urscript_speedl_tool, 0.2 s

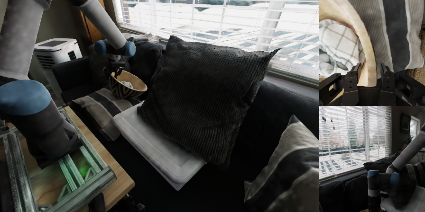R -363 505 994, -32 95 1, -79 -26 -56, 37. Camera 781, -3 61 79, 100 5 0

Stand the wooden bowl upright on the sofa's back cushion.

speedl(in_tool([-0.003, 0.001, -0.001, -0.02, -0.03, 0.01]), a=5)
rq_move(254)
